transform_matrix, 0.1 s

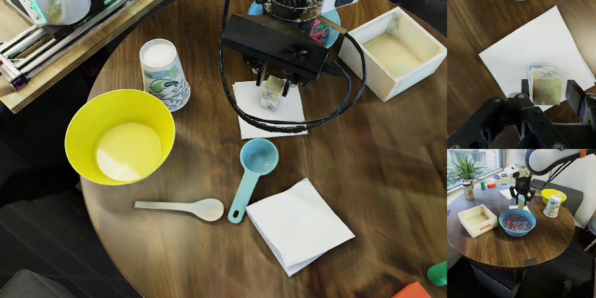R 672 30 63, 2 -8 -100, -96 -27 0, 45. Camera 881 -328 615, -30 33 -89, 74 67 0
matrix: 0.268 -0.963 0.020 0.672 -0.960 -0.268 -0.084 0.030 0.086 0.003 -0.996 0.063; gripper: 0.045

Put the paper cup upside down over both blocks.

matrix: 0.267 -0.963 0.021 0.672 -0.960 -0.268 -0.084 0.031 0.087 0.003 -0.996 0.070; gripper: 0.052
